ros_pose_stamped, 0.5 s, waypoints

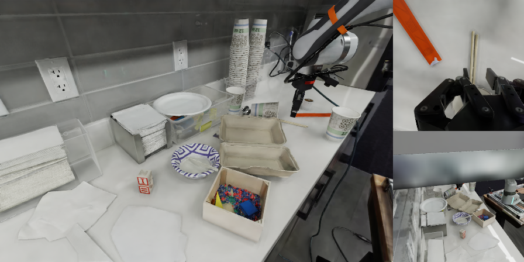R 429 -336 54, 0 0 -100, -9 100 0, 38. Camera 388 501 432, 45 -71 -54, -84 -54 0
pose: {position: {x: 0.4287, y: -0.3360, z: 0.0545}, orientation: {x: -0.045, y: 0.999, z: -0.001, w: 0.000}}
gripper: {position: 0.0377}

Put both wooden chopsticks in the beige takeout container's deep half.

pose: {position: {x: 0.4286, y: -0.3359, z: 0.0091}, orientation: {x: -0.053, y: 0.999, z: -0.001, w: -0.001}}
gripper: {position: 0.0380}
